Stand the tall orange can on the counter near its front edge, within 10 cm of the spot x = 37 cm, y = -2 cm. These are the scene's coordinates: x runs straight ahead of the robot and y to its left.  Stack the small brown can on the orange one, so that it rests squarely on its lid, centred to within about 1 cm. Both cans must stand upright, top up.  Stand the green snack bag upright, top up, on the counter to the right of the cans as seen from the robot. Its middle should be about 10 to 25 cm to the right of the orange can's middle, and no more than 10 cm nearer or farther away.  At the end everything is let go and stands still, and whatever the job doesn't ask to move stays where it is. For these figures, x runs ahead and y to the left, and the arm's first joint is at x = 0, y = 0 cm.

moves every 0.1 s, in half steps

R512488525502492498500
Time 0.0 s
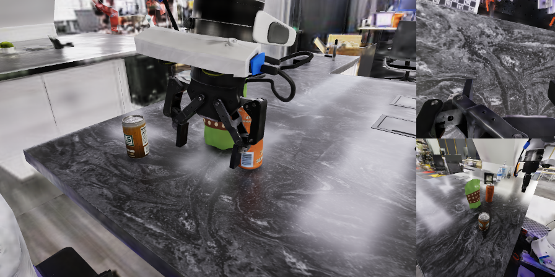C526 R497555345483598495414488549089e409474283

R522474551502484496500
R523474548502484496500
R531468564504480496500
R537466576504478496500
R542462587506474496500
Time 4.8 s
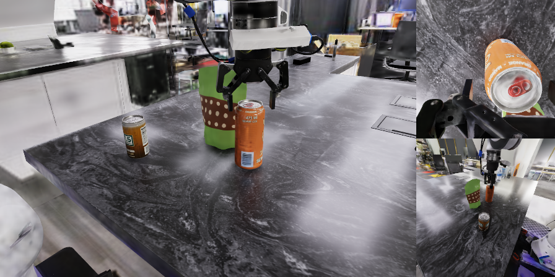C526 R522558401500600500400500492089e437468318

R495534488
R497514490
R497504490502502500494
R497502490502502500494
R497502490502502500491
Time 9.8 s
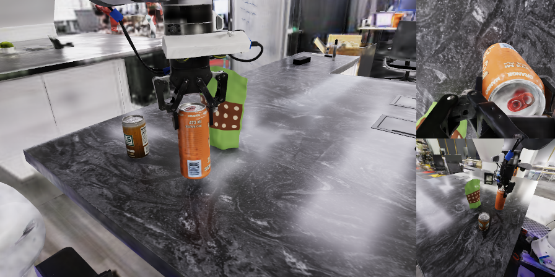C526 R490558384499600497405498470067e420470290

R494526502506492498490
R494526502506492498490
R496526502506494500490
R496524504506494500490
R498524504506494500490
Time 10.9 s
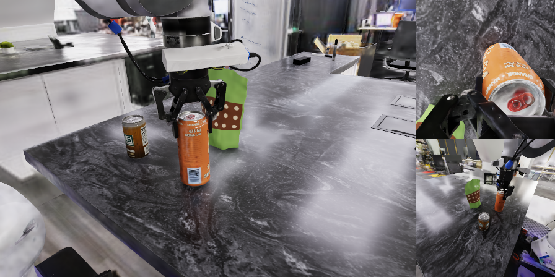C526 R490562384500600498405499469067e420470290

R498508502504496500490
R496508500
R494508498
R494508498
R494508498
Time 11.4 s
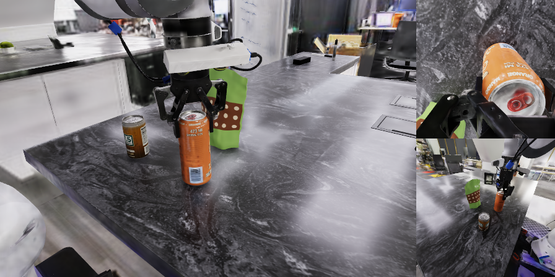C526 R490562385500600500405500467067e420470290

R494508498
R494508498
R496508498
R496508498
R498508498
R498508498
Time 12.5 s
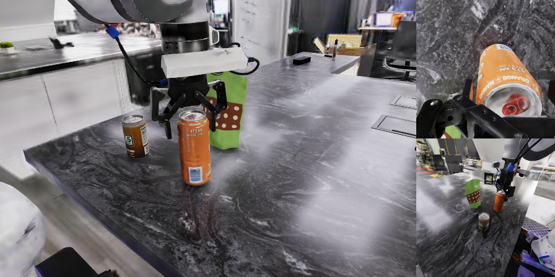C526 R489564384500600500406500467089e420470289

R506488502
R506460502
R506432502
R507392508500494500500
R503364510498488500500
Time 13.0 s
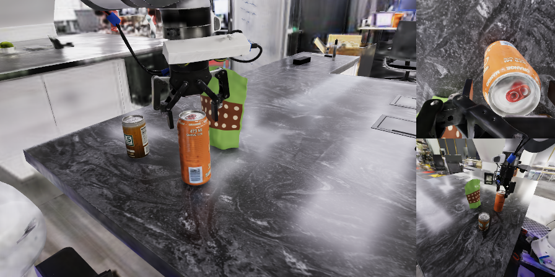C526 R490556385501600501406501466089e420470289

R509360539498476502500
R517370567498466502500
R522398585496464502500
R527426592492466505500
R531446594490468507500
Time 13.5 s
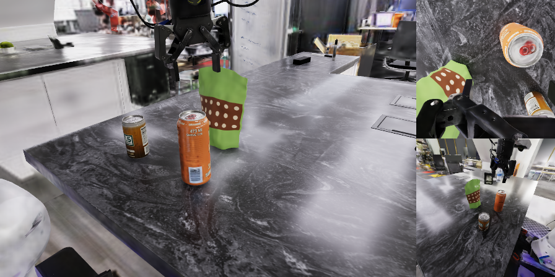C526 R493536396504600503415505448089e424469294

R533462598490468507500
R535468600492468507500
R535472602492470507500
R533480602492470507500
R531486596492472507500
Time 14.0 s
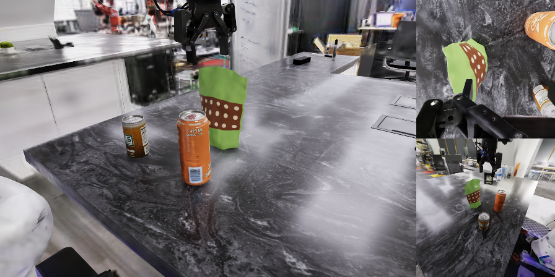C526 R500531413503600502426504433089e431467310

R526490586492474507500
R521492575494478506500
R514492553494484506500
R511494541494488506500
R507494536496490506500
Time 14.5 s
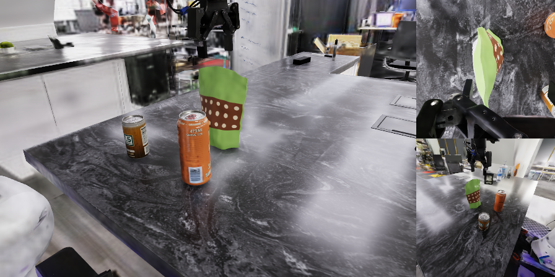C526 R503531423503600501434503425089e436468322

R504494532496490506500
R502496530496490506500
R502498528496492506500
R502498526496492506500
R502498526496492506500
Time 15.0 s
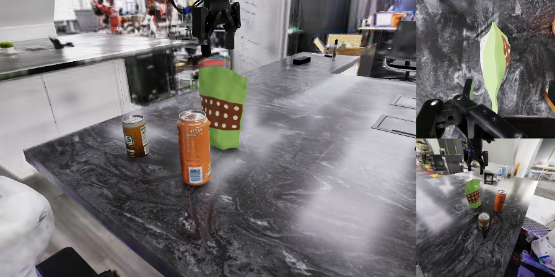C526 R505531428503600501438503422089e437469326

R502498524496494506500
R499498520496496506500
R497498514496496506500
R495498508496498506500
R494498506496498506500
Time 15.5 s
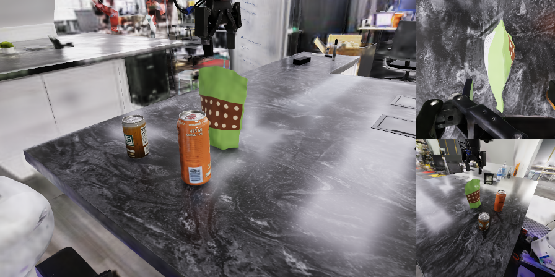C526 R506531430503600501440503420089e438470329

R492498505496498506500
R492498505496498506500
R496498504
R498500504
hold
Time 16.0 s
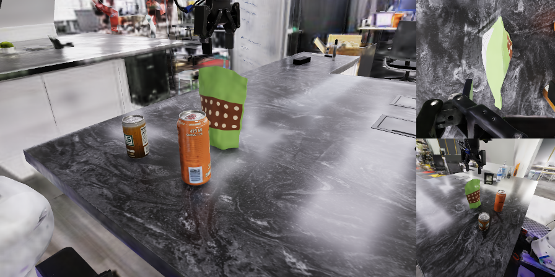C526 R505531431500600500440500420089e439470331

hold
hold
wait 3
R502528502
R504558506
R505570510
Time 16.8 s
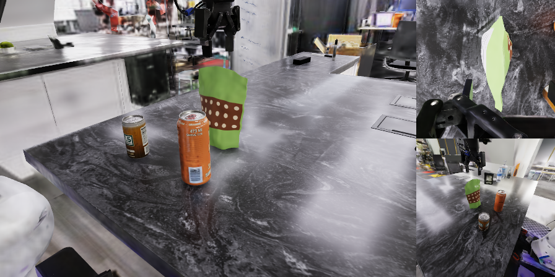C526 R505534431499600499440498420089e439471332

R507590510502502498482
R507594508504502498482
R504590504504502498485
R500566502504502498495
R500540500504502498491
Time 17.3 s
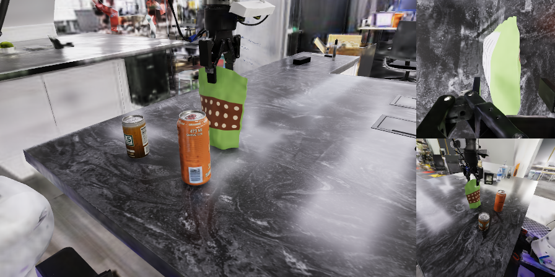C526 R506548432499600497440497420070e440471334

R500520500506500498490
R500508502506500498483
R500504502506500498491
R498504500506500498483
R498506500506500498490
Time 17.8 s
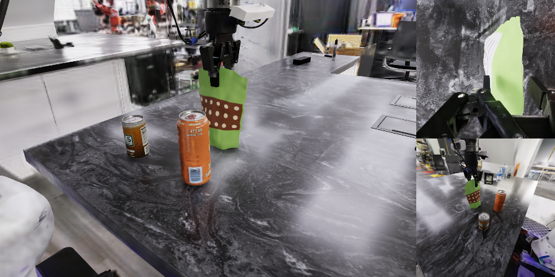C526 R506550432500600498440498420046e440472334

R498504498504500498460
R496502496504500500460
R496498496502500500460
R496498496502500500470
R496498496502500500472
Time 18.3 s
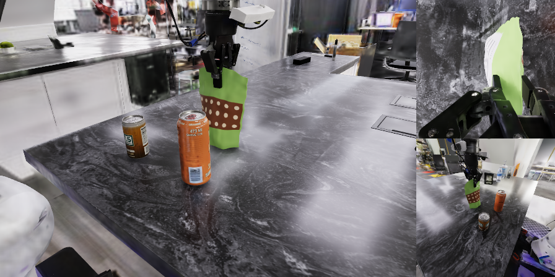C526 R506550432500600499440499420028e440471333

R496498496502500500473
R496498498502500500473
hold
R498462502
R500428502
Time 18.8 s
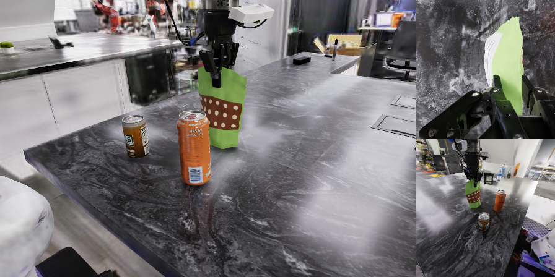C526 R506549432500600501440501420027e439471332

R502432502
R500446500
R500472498
R500490498494502502490
R502498500492502503490
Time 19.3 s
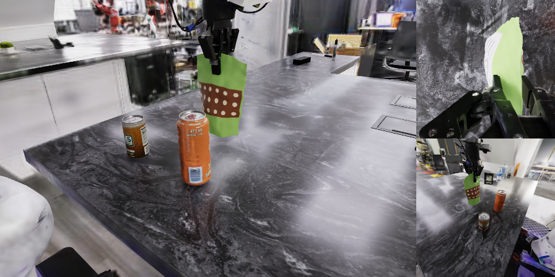C526 R506541432501600502440502420027e438470330

R502498500492502503490
R504498504
R507500508
R507502508
R504502506
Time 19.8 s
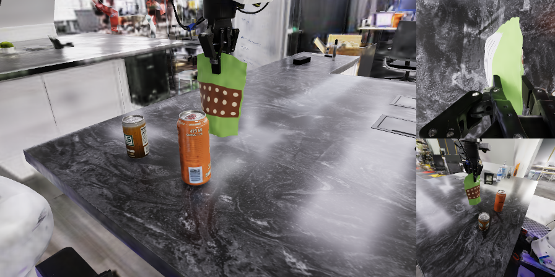C526 R506541432500600500440499420027e439471332

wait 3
R498498496
R498498496
R498498496
R498498496
R498498496
R498498496
R498498496
R498498496
R498500496
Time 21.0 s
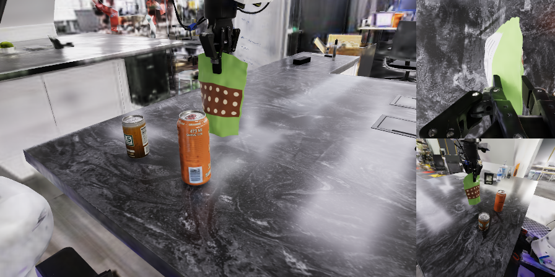C526 R506541432500600499439499420027e440471333

R498500496
R498502496
R498504496
R500504498
hold
hold
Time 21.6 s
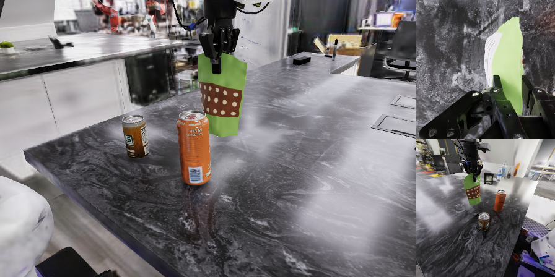C526 R506541432499600499439499420027e439471332

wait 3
R508498471502508498490
R514498443502516498490
R520498418502524498490
R523496404502528498490
R525496400504530498490
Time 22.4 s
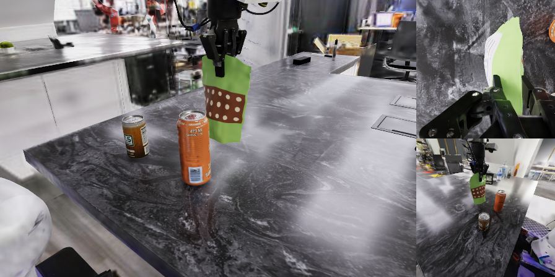C526 R508541421499600498431498428027e438469325

R523498400504530498490
R523500402504530498490
R523502404504530498490
R517502433504522498490
R517502433504522496490
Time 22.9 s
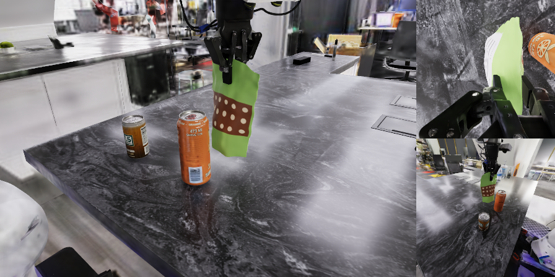C526 R512540403498600498419498441027e434467313

R519502430504524496490
R524502418502528496490
R522500436504522498490
R523498432504522498490
R523498428504524498490
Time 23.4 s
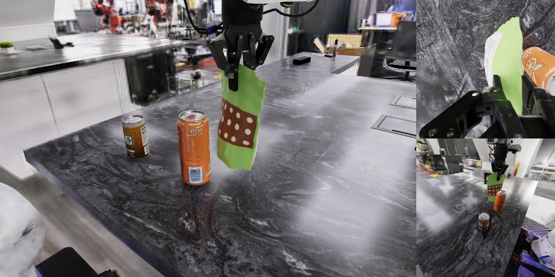C526 R514540391499600499412498453027e431467306

R526498416502528496490
R522500436502522496490
R519498432502522498490
R521498428502524498490
R524498414502528498490
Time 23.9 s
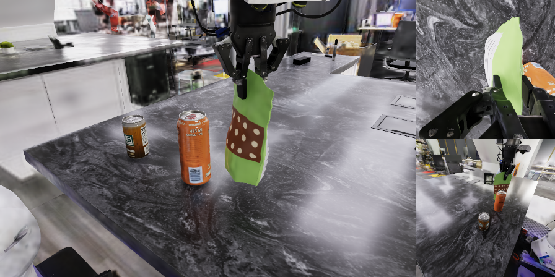C526 R518540378499600499406499466027e427468300

R521498432502520498490
R519500428502522498490
R519502426502524500490
R520504420502526500490
R518502437502520500490
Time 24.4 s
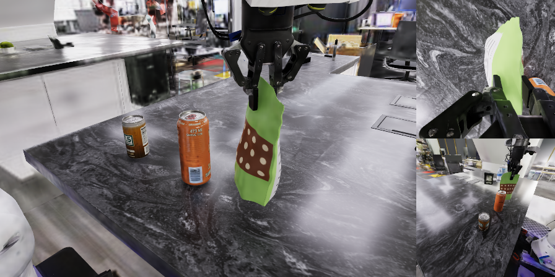C526 R521540364500600499402500481027e423469294

R513516455502518500490
R510528471500516498490
R511536481500514498490
R513534487500510498490
R514530493502506498490
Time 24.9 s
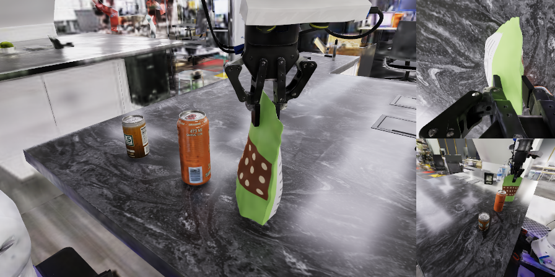C526 R521545357499600499400498491027e421469292

R514524497
R516520499
R516518499
R516518499
R516516499
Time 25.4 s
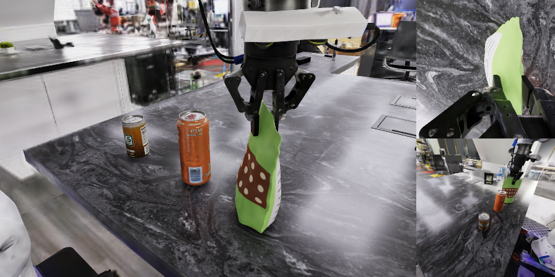C526 R521549357498600499400498492027e421469292

R516516499
R516510499
R518506499
R518504499
R518504499
R518504497
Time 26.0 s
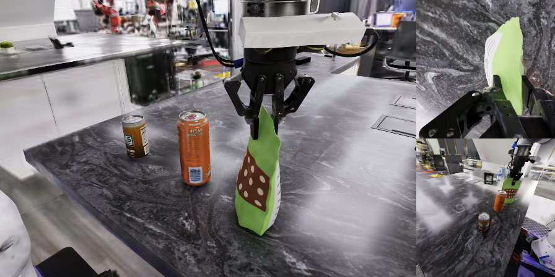C526 R521550357499600499400499492027e421469292

R516504497
R514504499
R508504501
R504504502
R502504504
